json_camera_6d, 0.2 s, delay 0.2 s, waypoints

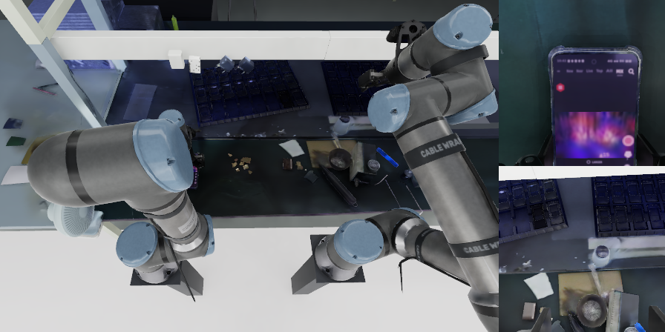R 370 -223 754, 1 5 100, 100 1 -1, 88. L -246 17 1073, -1 52 85, 100 -3 3, 74. Camera 920, 1 -52 -85
{"right": {"position": [0.370, -0.223, 0.754], "rotation": [0.011, -0.999, 0.048, 1.000, 0.011, -0.006], "gripper": 0.088}, "left": {"position": [-0.246, 0.017, 1.073], "rotation": [-0.042, -0.854, 0.519, 0.999, -0.031, 0.031], "gripper": 0.074}}

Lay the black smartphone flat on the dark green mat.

{"right": {"position": [0.370, -0.223, 0.754], "rotation": [0.011, -0.999, 0.048, 1.000, 0.011, -0.006], "gripper": 0.088}, "left": {"position": [-0.242, 0.040, 1.066], "rotation": [-0.043, -0.853, 0.520, 0.999, -0.033, 0.028], "gripper": 0.055}}
